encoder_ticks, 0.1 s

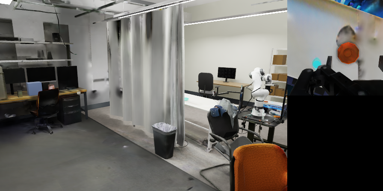R joints -116 28 -62 -104 21 105 -27, 559 92 263, -20 -9 -98, -37 93 -1, 81. Camera -3102 -1090 967, 62 75 -22, 77 -64 0
728,2371,1345,865,2287,3240,1744,81

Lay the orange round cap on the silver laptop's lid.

done
